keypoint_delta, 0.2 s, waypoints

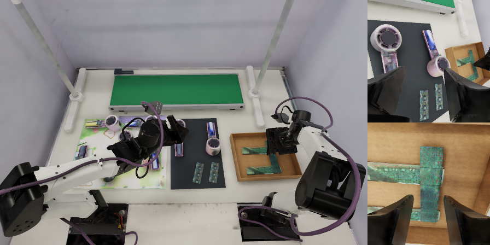R 390 809 354, -5 95 31, 100 2 8, 44. L -9 686 381, 52 37 77, 77 -60 -22, 57. Camera 851, 1 86 52, 100 -2 0

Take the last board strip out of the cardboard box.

R498510507513509475504506472 L500498501497503501504497499
